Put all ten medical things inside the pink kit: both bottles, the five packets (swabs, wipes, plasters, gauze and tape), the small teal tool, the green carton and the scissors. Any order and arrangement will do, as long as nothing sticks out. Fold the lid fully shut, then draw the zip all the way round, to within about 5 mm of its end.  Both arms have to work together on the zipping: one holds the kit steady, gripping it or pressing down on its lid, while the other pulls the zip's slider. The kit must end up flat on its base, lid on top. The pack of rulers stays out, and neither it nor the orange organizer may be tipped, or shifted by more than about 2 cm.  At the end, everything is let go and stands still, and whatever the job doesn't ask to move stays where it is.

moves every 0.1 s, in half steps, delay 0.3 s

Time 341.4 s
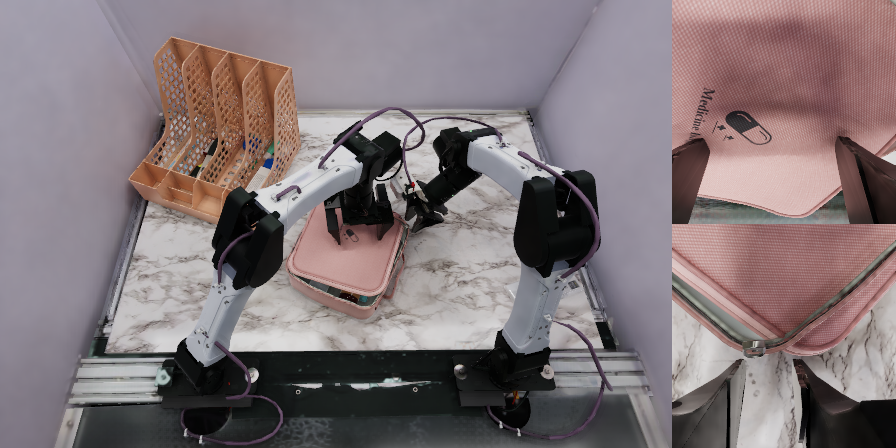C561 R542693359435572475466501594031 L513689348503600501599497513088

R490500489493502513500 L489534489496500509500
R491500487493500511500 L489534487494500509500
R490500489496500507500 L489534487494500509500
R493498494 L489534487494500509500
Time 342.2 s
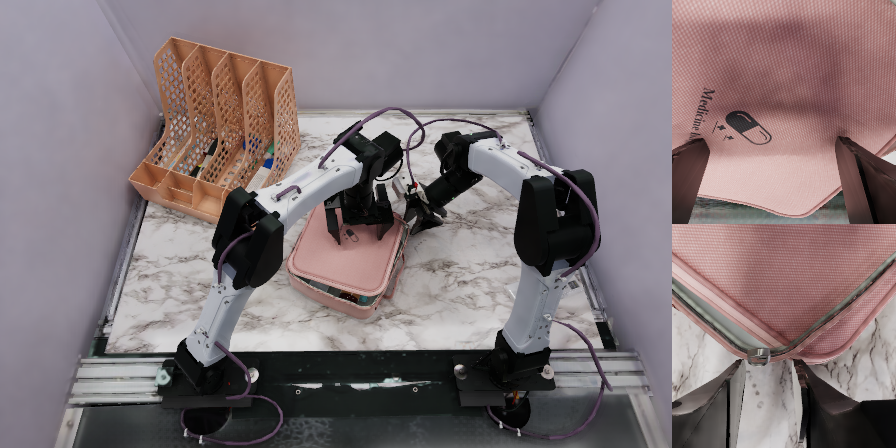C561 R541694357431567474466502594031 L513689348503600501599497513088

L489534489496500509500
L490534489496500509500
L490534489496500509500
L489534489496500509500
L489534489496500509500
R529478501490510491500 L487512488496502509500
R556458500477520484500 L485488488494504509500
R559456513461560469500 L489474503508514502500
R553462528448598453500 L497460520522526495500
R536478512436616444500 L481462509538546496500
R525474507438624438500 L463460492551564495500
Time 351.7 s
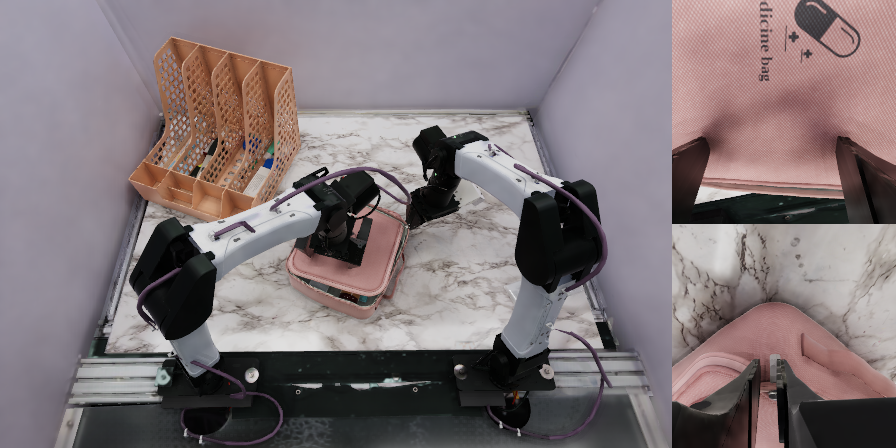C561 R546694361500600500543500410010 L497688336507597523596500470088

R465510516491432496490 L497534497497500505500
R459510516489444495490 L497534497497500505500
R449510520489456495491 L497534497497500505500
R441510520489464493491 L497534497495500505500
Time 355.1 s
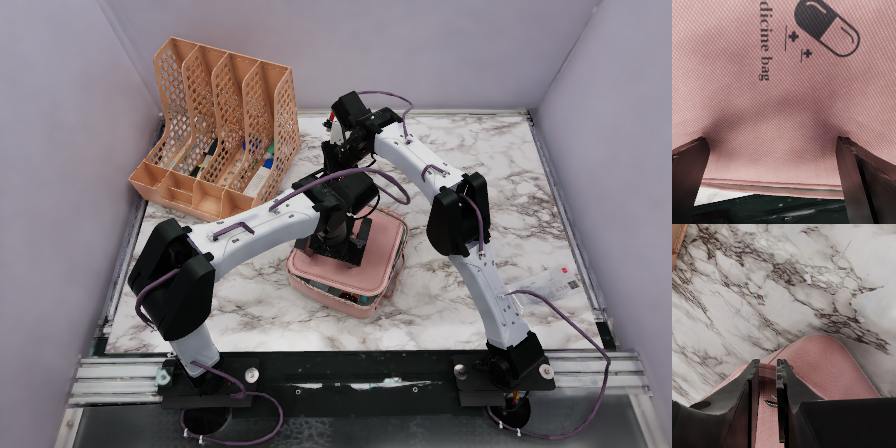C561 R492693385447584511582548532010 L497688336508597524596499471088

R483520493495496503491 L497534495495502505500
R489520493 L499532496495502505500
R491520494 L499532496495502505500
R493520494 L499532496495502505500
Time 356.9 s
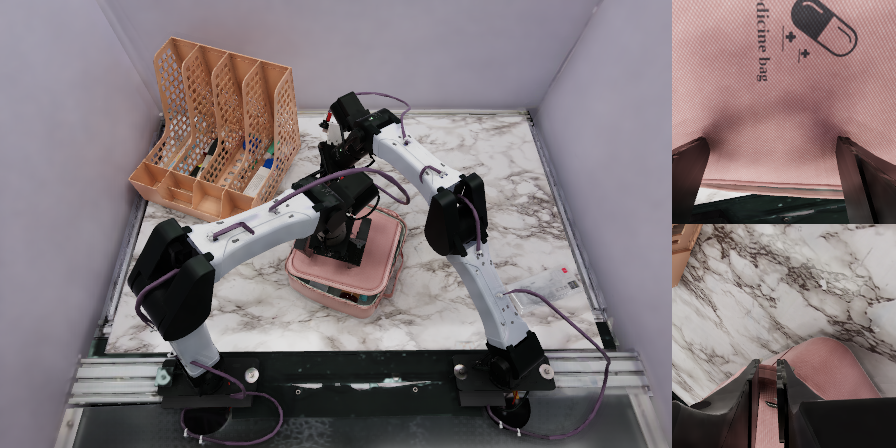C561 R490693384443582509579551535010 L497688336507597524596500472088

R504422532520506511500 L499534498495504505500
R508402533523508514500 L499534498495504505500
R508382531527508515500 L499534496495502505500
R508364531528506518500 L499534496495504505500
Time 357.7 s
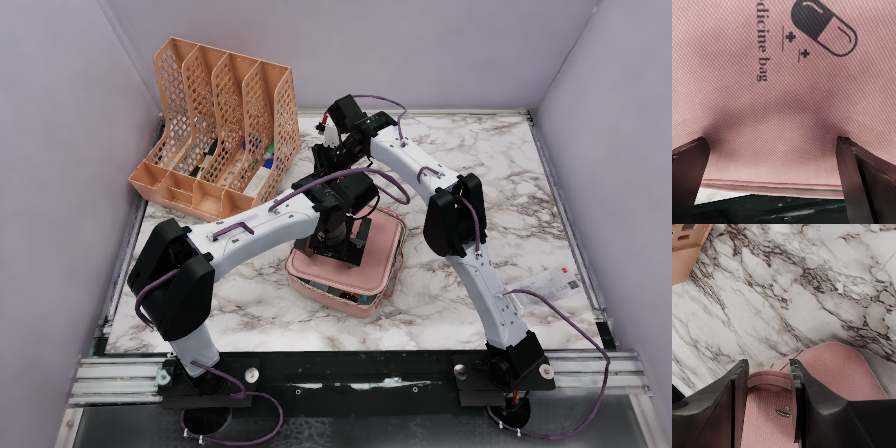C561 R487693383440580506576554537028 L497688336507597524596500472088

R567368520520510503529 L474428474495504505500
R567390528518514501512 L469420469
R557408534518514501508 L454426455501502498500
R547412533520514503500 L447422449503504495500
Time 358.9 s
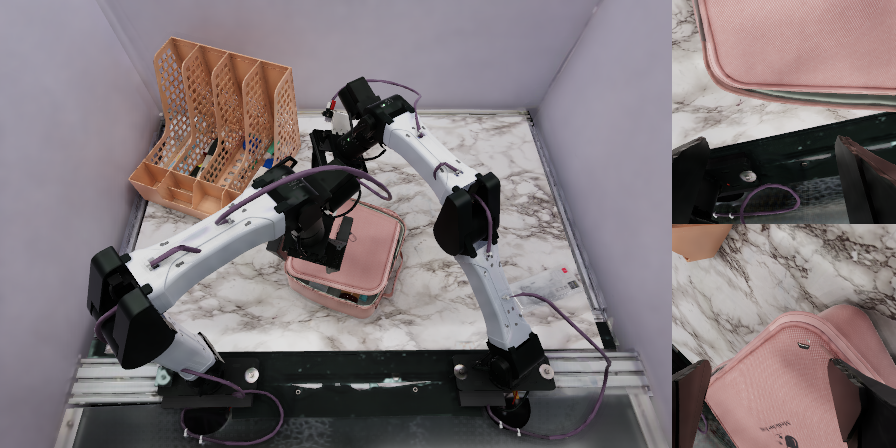C561 R492679381437578506573556539080 L486672326504598522596502472088

R501482502506502500500 L502492494
R496514499 L501492496
R494530500 L501494498
R492530500
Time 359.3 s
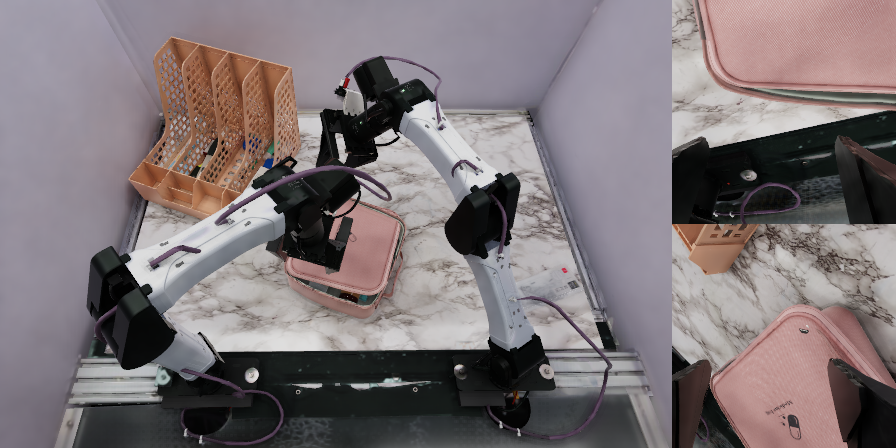C561 R497667385436575517574554541080 L486671326505598521596502472088

R494530500
R496528501
R496528501
R496524501
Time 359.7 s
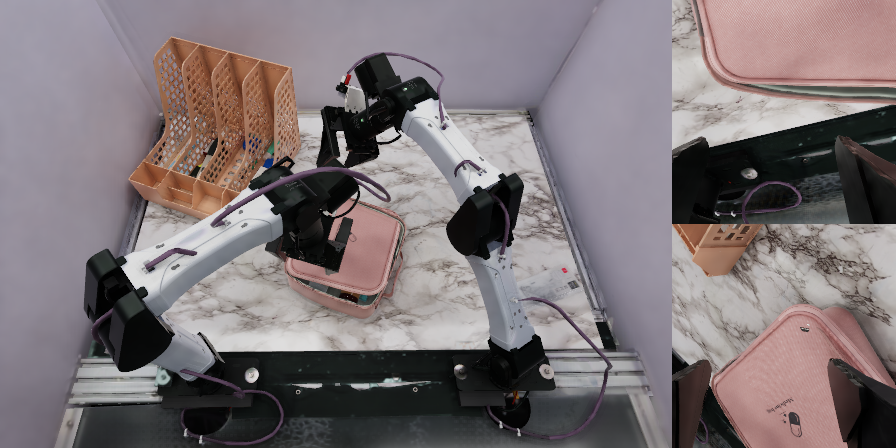C561 R497666385436575518574553541080 L486671325506598521595501470088

R496514499
R496502499
R497494497
R496492499
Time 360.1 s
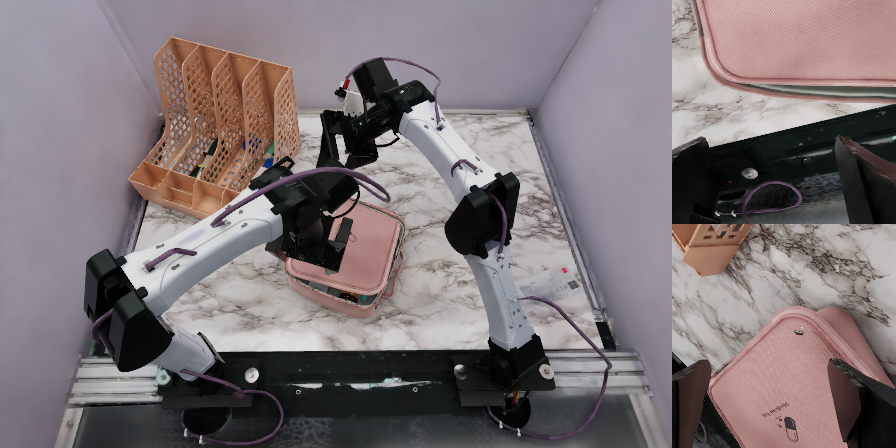C561 R497670385437576517575553540080 L486671325506598521595501470088

R499492498
R499492498
R499492498
R499492498
R499492498
R499492498
R499492498
R501494498
R500494500
R500494500
R500494500
R500494500
R500494500
R500494500
R500494500
R500494500
R500496500
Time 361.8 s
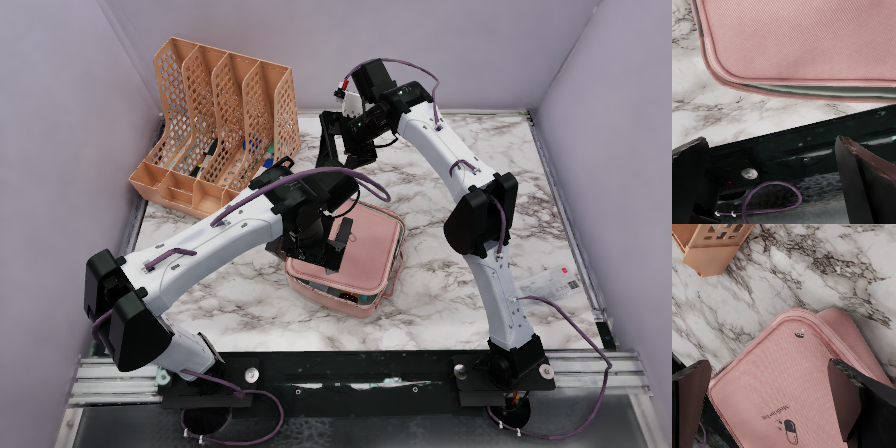C561 R496670385437576517574554540080 L486670325506597521595501470088

done
